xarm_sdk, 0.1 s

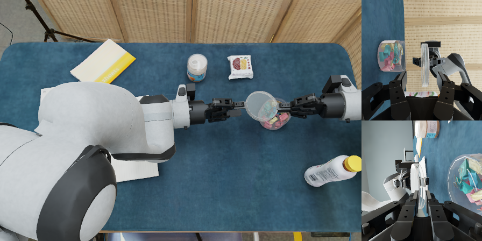R 576 -301 128, -1 98 -22, -1 -22 -98, 11. L 564 -164 121, 16 -99 -1, 0 -1 100, 50. Camera 234 -14 824, 37 3 -93, 7 -100 -1
right.set_servo_cartesian([575.7, -301.0, 128.2, -102.7, 0.8, 0.7])
right.set_gripper_position(114)
left.set_servo_cartesian([563.9, -164.2, 121.5, 90.7, -0.3, 9.1])
left.set_gripper_position(500)

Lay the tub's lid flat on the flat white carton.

right.set_servo_cartesian([580.6, -298.5, 125.1, -103.7, 0.0, 0.4])
right.set_gripper_position(2)
left.set_servo_cartesian([571.4, -174.4, 119.0, 89.9, 0.1, 9.7])
